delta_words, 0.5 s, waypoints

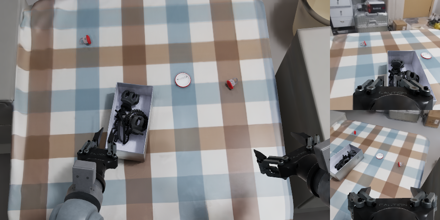R 227 941 310, -28 74 61, 91 0 42, 89. L -141 1084 386, 10 53 84, 99 0 -12, 23. Camera 1171, 0 93 38, 100 0 0

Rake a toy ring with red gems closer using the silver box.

R left 1 up 2 away 2 tipaway 0 open 1 L left 1 down 29 near 2 tipaway 0 close 1
